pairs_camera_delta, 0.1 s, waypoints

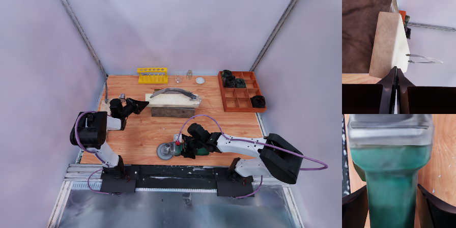R 79 211 830, -65 39 65, 4 -84 54, 63. L -153 -71 888, 60 -57 56, 11 -64 -76, 0. Camera 857, -2 -51 -86

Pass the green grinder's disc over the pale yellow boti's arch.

R: position x=-41 y=-47 z=-41 rotation rx=+6.3 ry=-10.1 rz=+3.7 grip=-42 | L: position x=+0 y=+21 z=+22 rotation rx=-6.0 ry=-0.9 rz=+0.7
